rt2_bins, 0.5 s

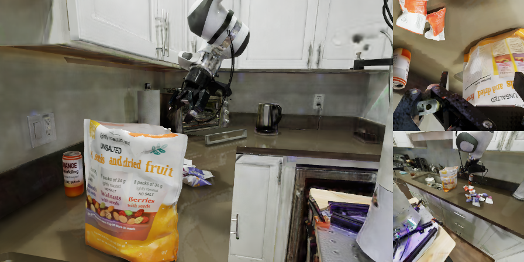R 534 -79 250, 26 50 -82, -88 47 1, 83. Camera 236 527 366, 35 -91 -21, -93 -36 1

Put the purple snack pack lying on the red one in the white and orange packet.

0 145 110 94 102 139 112 15
